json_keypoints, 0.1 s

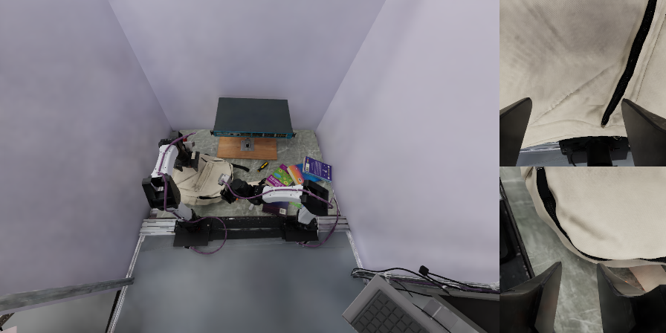R 143 127 132, 30 81 -50, 92 -39 -8, 35. L 294 338 154, 20 -7 -98, -6 -100 5, 88. Camera -180 12 975, 51 -3 -86, -2 -100 3
{"right": {"points": [107.1, 29.9, 192.4, 117.7, 137.8, 134.1, 167.9, 116.6, 129.7]}, "left": {"points": [270.1, 346.1, 271.4, 291.0, 284.6, 157.1, 297.5, 391.9, 151.2]}}

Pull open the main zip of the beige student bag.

{"right": {"points": [105.1, 72.7, 194.4, 104.6, 182.6, 139.4, 156.7, 169.3, 138.5]}, "left": {"points": [277.9, 347.4, 254.4, 291.7, 288.5, 137.7, 301.6, 395.6, 134.4]}}
